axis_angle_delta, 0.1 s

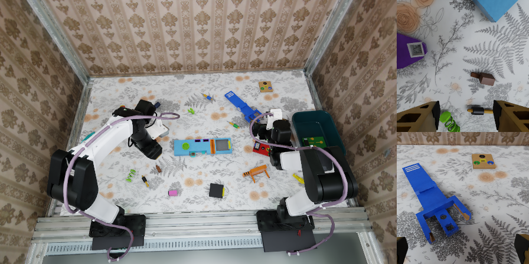R 383 -286 89, 90 0 -43, 1 -100 2, 93. L 260 185 104, 1 -10 -99, -68 -73 7, 47. Camera -138 -9 939, 49 1 -87, -3 -100 -2

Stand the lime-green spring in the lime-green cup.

right position: 0.0 0.0 0.0
left position: -2.5 5.0 -0.9; rotation: 0.46 0.36 0.81 14.0; gripper: 4.6
